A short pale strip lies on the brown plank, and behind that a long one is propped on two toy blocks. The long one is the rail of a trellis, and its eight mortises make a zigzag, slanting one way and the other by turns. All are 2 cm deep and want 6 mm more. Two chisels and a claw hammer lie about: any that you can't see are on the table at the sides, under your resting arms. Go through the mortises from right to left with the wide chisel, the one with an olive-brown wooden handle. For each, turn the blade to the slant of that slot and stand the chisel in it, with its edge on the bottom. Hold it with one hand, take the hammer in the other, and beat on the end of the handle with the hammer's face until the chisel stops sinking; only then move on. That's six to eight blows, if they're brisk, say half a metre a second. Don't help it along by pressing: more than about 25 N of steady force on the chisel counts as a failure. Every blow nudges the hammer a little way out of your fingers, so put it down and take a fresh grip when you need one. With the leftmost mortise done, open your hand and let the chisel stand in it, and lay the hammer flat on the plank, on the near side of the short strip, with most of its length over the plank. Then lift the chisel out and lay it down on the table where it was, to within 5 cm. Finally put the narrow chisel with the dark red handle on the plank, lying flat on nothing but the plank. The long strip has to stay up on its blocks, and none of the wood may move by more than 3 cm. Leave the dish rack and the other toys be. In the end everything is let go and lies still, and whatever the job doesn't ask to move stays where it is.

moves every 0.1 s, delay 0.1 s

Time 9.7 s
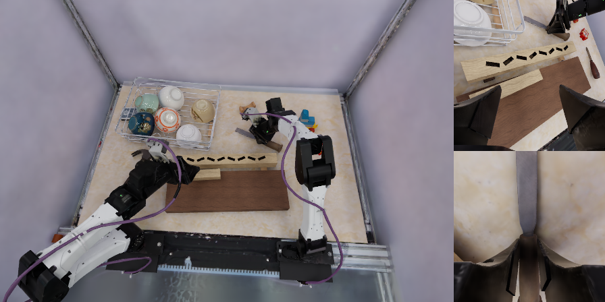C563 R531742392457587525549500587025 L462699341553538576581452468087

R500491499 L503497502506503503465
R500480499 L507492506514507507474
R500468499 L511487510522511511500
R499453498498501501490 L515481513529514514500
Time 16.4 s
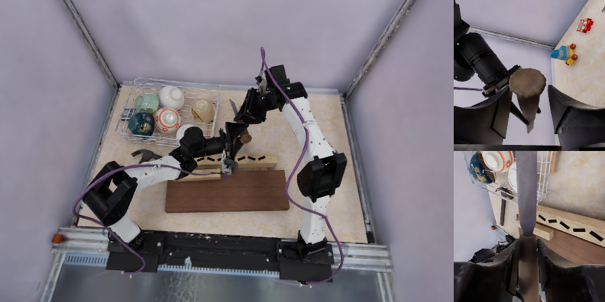C563 R505685380435572526573568497025 L514679363598500520506597475053

L501499503
L501498502
L500497502
L500497501
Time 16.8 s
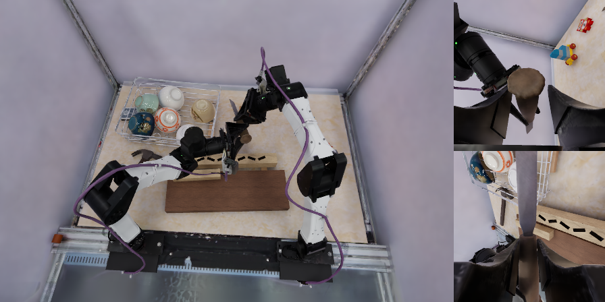C563 R505685380435572526573568497025 L515680364598499520506596474053

L500498501
hold
hold
hold
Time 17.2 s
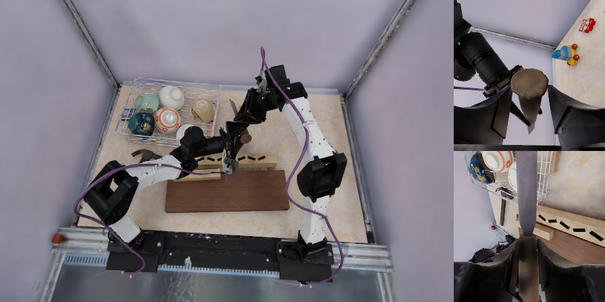C563 R505685380435572526573568497025 L515679364598499520506597475053

hold
L499501500500500500460
L499501500500500500460
L499500500500500500460
L500501500500500500469
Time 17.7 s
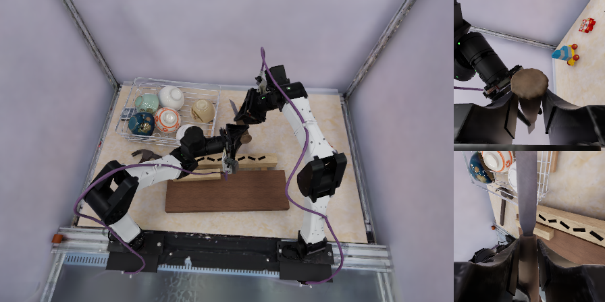C563 R505685380435572526573568497025 L515679364598499520506597475031

L500501500500500500469
L500501500500500500469
L499501500
L499500500
L500501499
hold
R499499500501500500524
R499499500501500500524
R499499500501500500524
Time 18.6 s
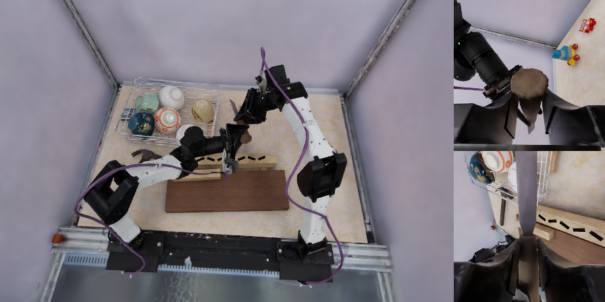C563 R505684380435571526573568498046 L515680364598500520506596473031

R500502501 L499496500
R500506501 L498492499504500499490
R500506501 L499492499504500499490
R499506501 L499492498503500499490
R499506501 L499492498503500499490
R499506501 L499492499503500499490
R506500501 L499493499503500499490
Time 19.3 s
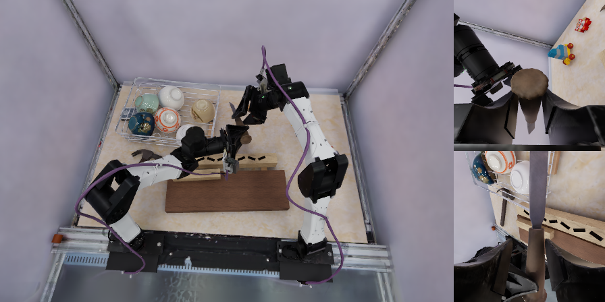C563 R505683380435571528573568499049 L515681364598501521505596471031

R512493501 L499493499503500499490
R530479501500500500500 L499493499503500499490
R547466501502499500500 L499493499
R567475499509497499517 L499494499
